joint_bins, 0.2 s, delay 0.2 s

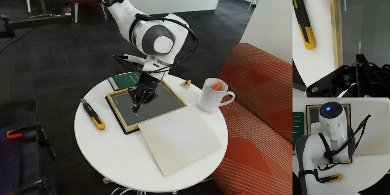R joints 0 40 6 -102 -7 118 97, 537 48 48, -41 -6 -91, 91 2 -41, 1. Camera 326 -390 551, 37 64 -67, 90 -43 9

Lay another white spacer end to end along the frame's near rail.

127 129 127 129 128 127 126 0
